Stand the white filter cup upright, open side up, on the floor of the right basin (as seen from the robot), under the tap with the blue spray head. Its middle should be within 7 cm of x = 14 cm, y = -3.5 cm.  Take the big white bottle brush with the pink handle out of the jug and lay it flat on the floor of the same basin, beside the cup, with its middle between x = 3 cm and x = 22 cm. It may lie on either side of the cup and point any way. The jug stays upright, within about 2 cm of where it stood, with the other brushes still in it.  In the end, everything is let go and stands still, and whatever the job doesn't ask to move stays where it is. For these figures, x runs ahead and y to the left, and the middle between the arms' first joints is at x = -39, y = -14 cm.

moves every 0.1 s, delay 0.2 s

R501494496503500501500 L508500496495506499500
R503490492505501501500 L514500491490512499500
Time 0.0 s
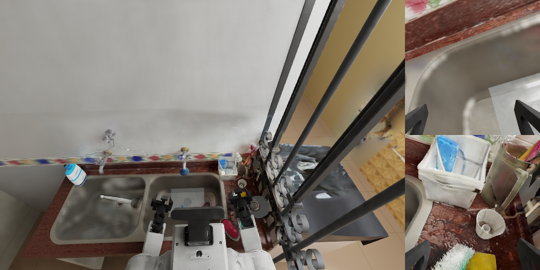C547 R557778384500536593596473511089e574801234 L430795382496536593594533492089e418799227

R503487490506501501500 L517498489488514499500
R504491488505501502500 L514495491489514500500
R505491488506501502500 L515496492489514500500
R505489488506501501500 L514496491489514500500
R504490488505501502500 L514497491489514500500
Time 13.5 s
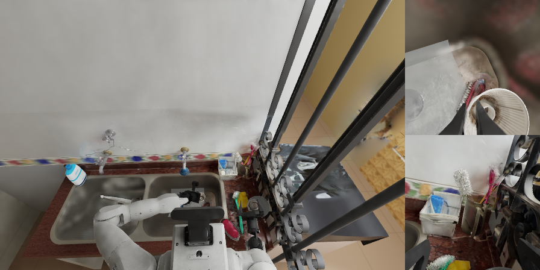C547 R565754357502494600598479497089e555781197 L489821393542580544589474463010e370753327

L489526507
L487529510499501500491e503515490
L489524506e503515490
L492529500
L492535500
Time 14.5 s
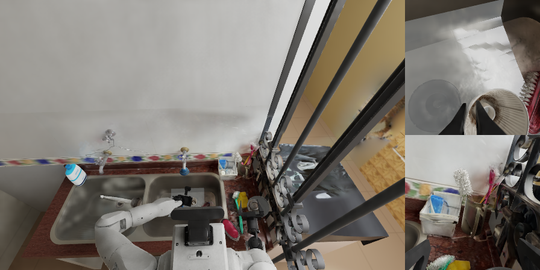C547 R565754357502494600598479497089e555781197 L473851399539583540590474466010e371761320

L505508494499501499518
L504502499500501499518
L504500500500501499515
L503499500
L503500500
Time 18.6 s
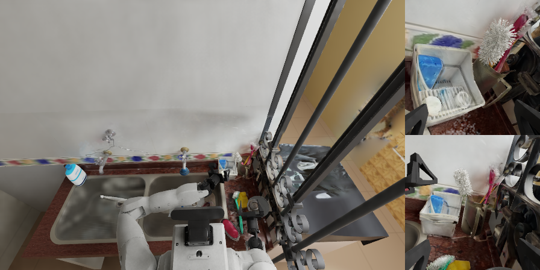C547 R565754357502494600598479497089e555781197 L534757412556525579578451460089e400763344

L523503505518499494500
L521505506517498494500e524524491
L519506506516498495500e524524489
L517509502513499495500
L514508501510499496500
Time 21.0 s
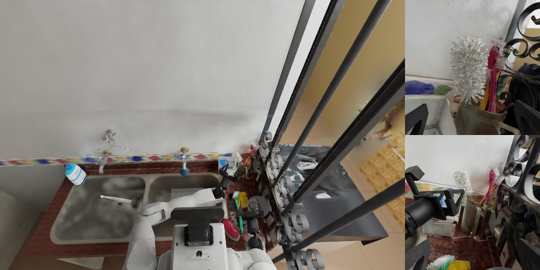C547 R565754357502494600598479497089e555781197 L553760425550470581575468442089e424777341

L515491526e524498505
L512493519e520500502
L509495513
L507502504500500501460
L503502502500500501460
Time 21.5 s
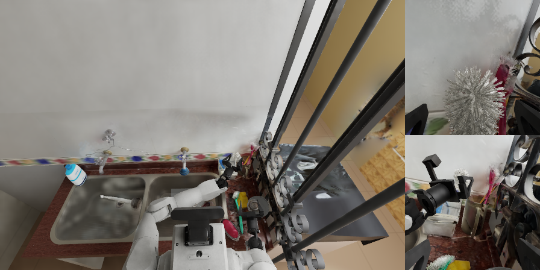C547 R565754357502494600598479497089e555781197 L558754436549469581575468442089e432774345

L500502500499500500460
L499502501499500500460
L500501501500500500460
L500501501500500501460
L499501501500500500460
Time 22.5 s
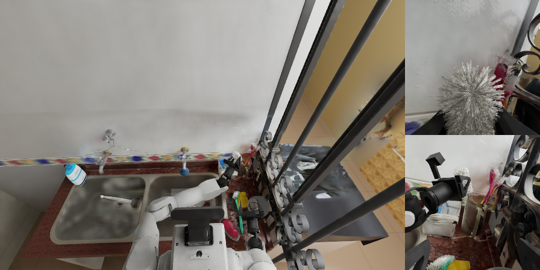C547 R565754357502494600598479497089e555781197 L558749436551471581575468441042e431773346

L475451498e481494502
L472447496
L473451494
L474453496
L474452497e486493502
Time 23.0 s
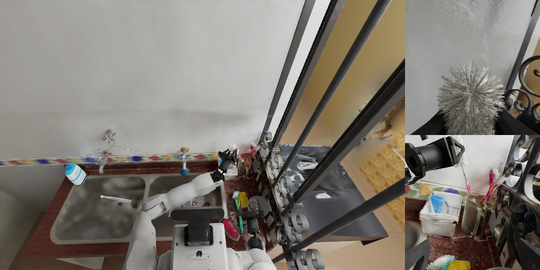C547 R565754357502494600598479497089e555781197 L548727434551471581575468442042e424769348

L484472498e493499499
L495491498
L503508497
L501505499
hold
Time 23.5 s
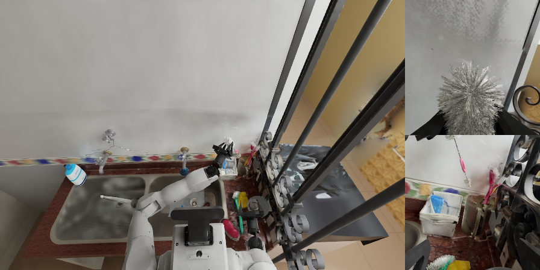C547 R565754357502494600598479497089e555781197 L542713433551469580574469441042e419766350

hold
hold
hold
L490501489498501506490
L480504478496503511490
L471503474497503512490
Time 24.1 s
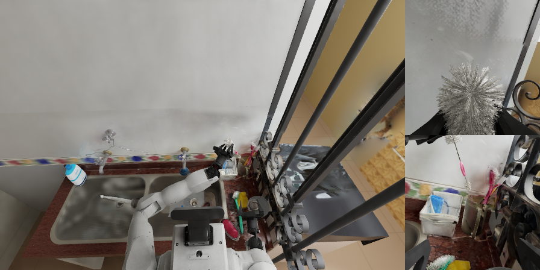C547 R565754357502494600598479497089e555781197 L542716432552473581575469442042e416766348

L470504476497503512490
L471505476496503513490
L473504475497503512490e466494488
L473507476497503512490e467495486
L474514477496504513490
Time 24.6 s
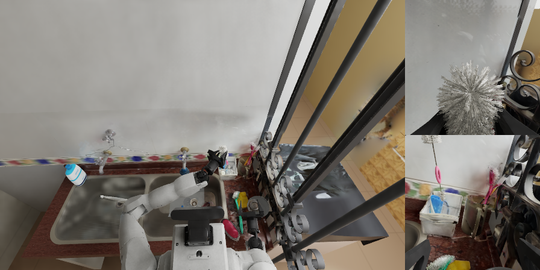C547 R565754357502494600598479497089e555781197 L529718419561492579576482438042e399761344

L478521478495504513490
L478523483497502512490
L480527484497503512490
L483529484496503513490
L484531488497502512490e482499486
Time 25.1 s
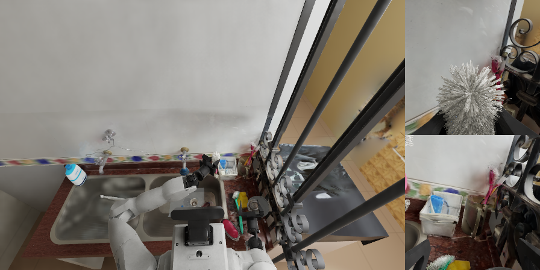C547 R565754357502494600598479497089e555781197 L519727408566510575576493435042e385758338

L486531490498502511490e486502486
L488536490497502511490
L491529492497502509490
L492527495497502508490
L492530495498502509490
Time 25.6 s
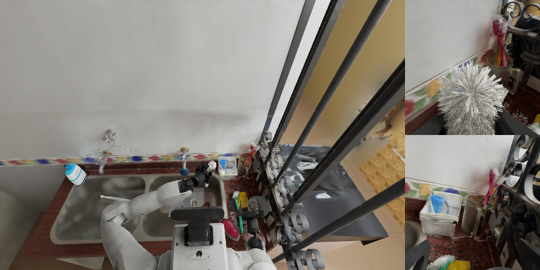C547 R565754357502494600598479497089e555781197 L513743403565528571573504432042e378756333

L490537495498502510490
L492528496498501507490e495505491
L492526497498501507490e497505492
L492532496497501509490
L492541493496502511490
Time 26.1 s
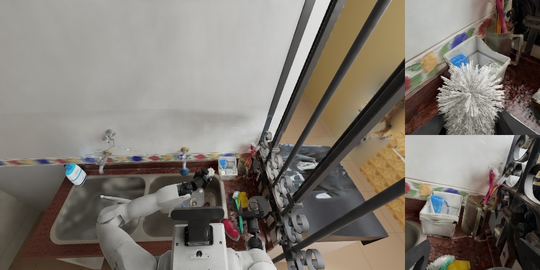C547 R565754357502494600598479497089e555781197 L510755401563537568570511430042e375756330

L492528497498501508490
L491526498498501507490
L491532497498502509490
L489540495497502511490
L492528497497501507490
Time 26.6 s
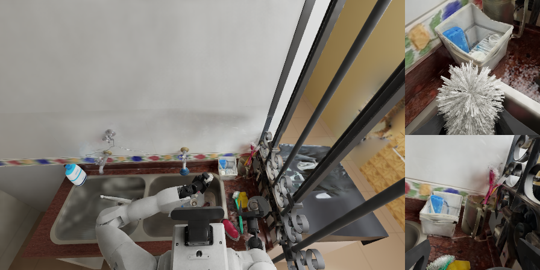C547 R565754357502494600598479497089e555781197 L507771398558550564565518426042e373757328

L492524498498501507490
L491529498498501509490e497493503
L490539495497502511490e498492504
L492526498498501507490
L490522502499501507490
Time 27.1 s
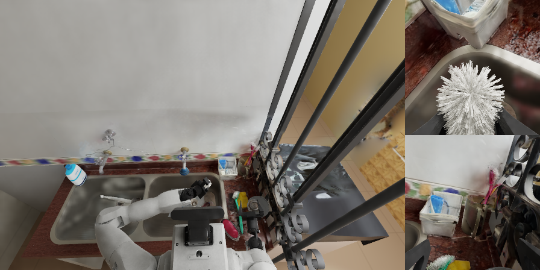C547 R565754357502494600598479497089e555781197 L503789395551563558559523423042e372756327

L488528501499502509490
L486537498497502511490
L491526498498501508490e500489508
L490524500498502508490e500486510
L486524506498502509490
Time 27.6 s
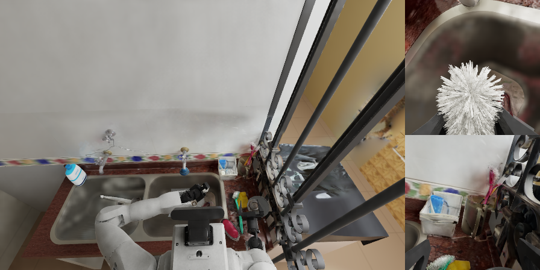C547 R565754357502494600598479497089e555781197 L498801394543571556554529421042e372754328

L482525512499501510490
L487522504498501508490
L488524500496503508490
L485527504495504509490
L481530505494504511490
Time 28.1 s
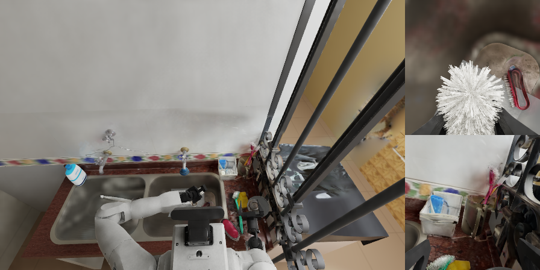C547 R565754357502494600598479497089e555781197 L489815396533580550547532418042e372750331

L485516510498502507490
L486514510498502506490
L482521510496503509490
L478526508494504511490
L483517510497503508490
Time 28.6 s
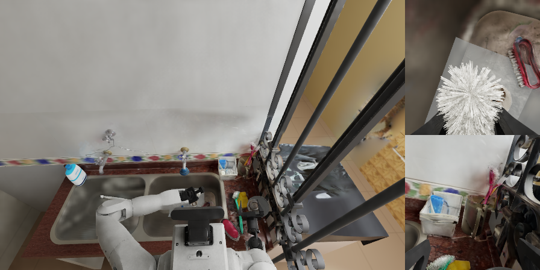C547 R565754357502494600598479497089e555781197 L481828397523589540537530412042e373747334

L484513512497503507490e504502502
L480519512496503508490e505505502
L476526512495503510490
L481524503495502508490
L485519507496502508490e508505504
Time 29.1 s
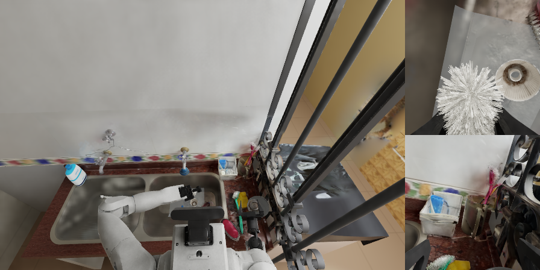C547 R565754357502494600598479497089e555781197 L471836403512593534528529409042e375745337

L485519515496503508490e511508505
L484525512496503509490
L489532508497502506490
L498535506
L504524504e510528490
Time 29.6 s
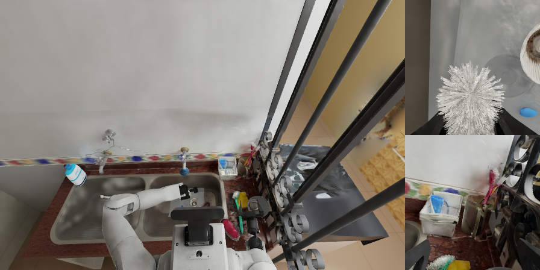C547 R565754357502494600598479497089e555781197 L461848407499597525521525405042e379747340

L504514500e504527486
L501512496e501522487
L498514490498500500515
L497508495499499500515
L500502498500499500514
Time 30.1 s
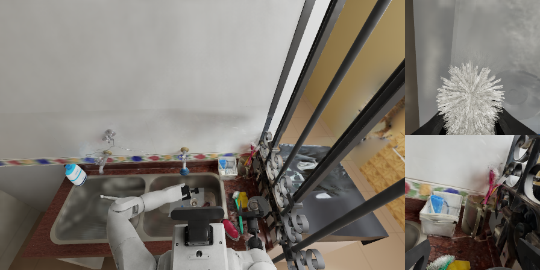C547 R565754357502494600598479497089e555781197 L462857409499597525518525405042e384755339

hold
hold
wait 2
L499486496
L499472492
L498461488500500497500
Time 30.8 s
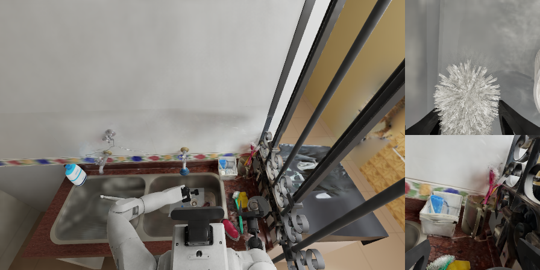C547 R565754357502494600598479497089e555781197 L462857407499597524520524405056e382754338

L496458487501500496500
L491459480501500493500
L490458474500500490500e461487469
L489458471500500489505e459495459
L486468461498500490505
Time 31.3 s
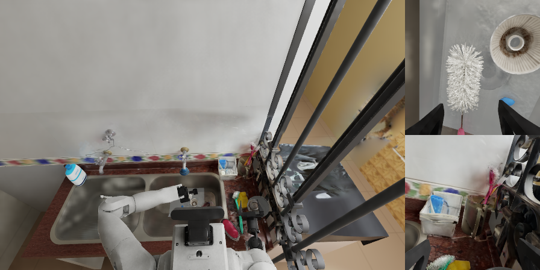C547 R565754357502494600598479497089e555781197 L463835400509596526522523405056e371745333

L487472456497500489505
L490467463499500489500
L492477482500499494500
L494493494
L500501500
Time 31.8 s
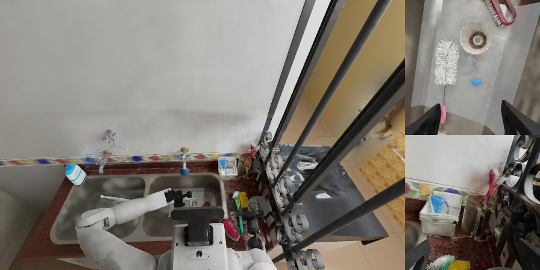C547 R565754357502494600598479497089e555781197 L459821384525594524525518405062e357741318

L503500499
L502500500
hold
hold
hold
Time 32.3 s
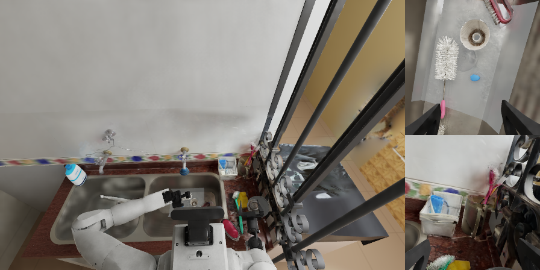C547 R565754357502494600598479497089e555781197 L458820383525594525526518405062e355739315

hold
hold
hold
hold
hold
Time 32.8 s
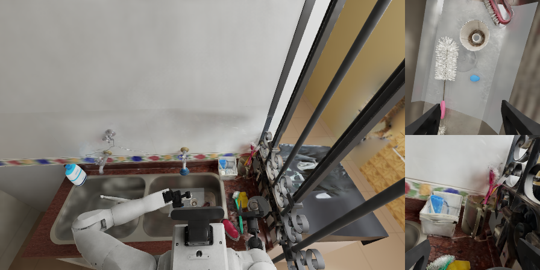C547 R565754357502494600598479497089e555781197 L458820383526594524526518405062e355740315

hold
hold
hold
hold
hold
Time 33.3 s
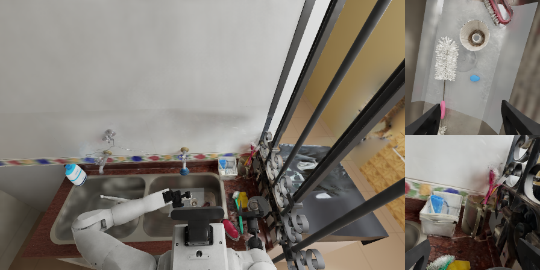C547 R565754357502494600598479497089e555781197 L458820383526594524526518405062e355740315

done
